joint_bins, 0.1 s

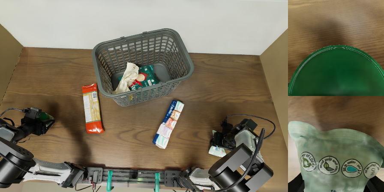R joints -46 96 49 -44 0 -32, 175 -431 27, -1 1 -100, -24 -97 -1, 53. L joints 60 105 56 -29 40 71, 258 486 50, 63 -17 -75, -25 -97 1, 74. Camera 70 -45 893, 38 1 -93, 4 -100 0

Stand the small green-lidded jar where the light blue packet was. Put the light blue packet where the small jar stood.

127 128 128 128 127 127 123 128 128 128 128 128 128 172
